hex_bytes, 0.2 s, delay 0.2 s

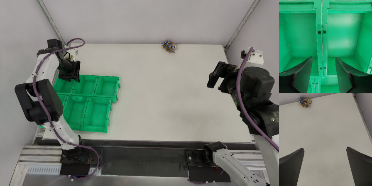R 317 508 358, 13 35 93, 98 9 -17, 88. L -364 735 504, 5 94 34, 100 -2 -8, 47. Camera 851, -1 87 49, 100 1 0

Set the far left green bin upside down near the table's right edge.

8008008008008008000007FA6157F78077F57FE7B4
